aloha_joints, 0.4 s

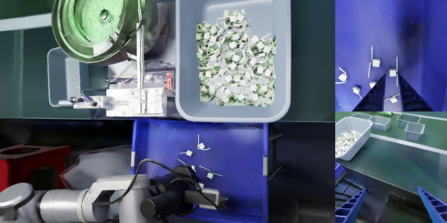R joints 55 -46 -43 -126 -110 47 -146, 231 -410 199, 73 32 -60, 39 -92 -2, 103. L joints -24 47 -71 -130 28 80 102, 121 109 -25, -3 -17 -99, -100 8 2, 26. Camera 301 -201 856, 2 41 -91, 1 -91 -41
[-0.423, 0.821, -1.235, -2.265, 0.497, 1.401, 1.775, 0.25, 0.958, -0.799, -0.743, -2.202, -1.924, 0.821, -2.550, 1.00]

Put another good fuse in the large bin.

[-0.417, 0.809, -1.246, -2.235, 0.483, 1.381, 1.781, 0.00, 0.958, -0.799, -0.743, -2.202, -1.924, 0.821, -2.550, 1.00]
